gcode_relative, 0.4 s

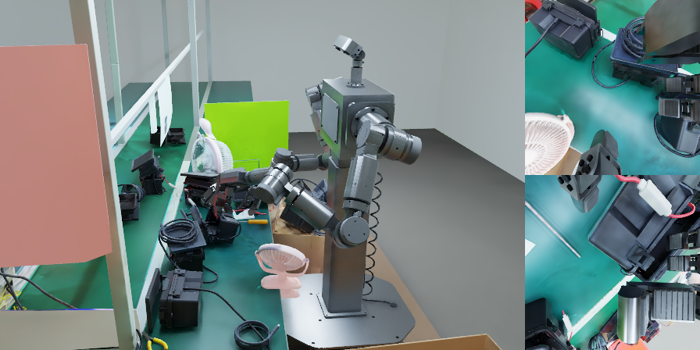R 475 -60 112, 39 -2 -92, -91 -18 -38, 108, tips -59 -35 150, -94 -157 147, -71 -179 144, -6 -90 64. L 439 202 206, -7 25 -97, 85 -50 -19, 76, tips -58 70 137, -72 152 129, -53 184 130, -11 105 33. Camera 529 1772 906, -10 -93 -34, -99 11 0

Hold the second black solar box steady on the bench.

T1 G91 G1 X5.8 Y0.5 Z-15.1 A-0.2 B-0.1 C0.3 S80.5
T1 M100 (thumb) 0.6 -12.7 -3.9
T1 M100 (index) 9.0 13.9 -1.3
T1 M100 (middle) 13.1 21.6 -1.4
T2 G91 G1 X0.0 Y0.0 Z0.0 A0.0 B0.0 C0.0 S77.4
